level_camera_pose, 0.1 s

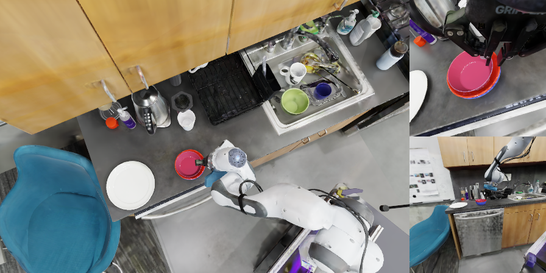R -12 1346 231, -36 93 10, 93 35 15, 21. Camera 1425, 0 97 25, 100 0 0
R497836308464593510593535515021

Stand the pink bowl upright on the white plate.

R495839309464593511593534516020
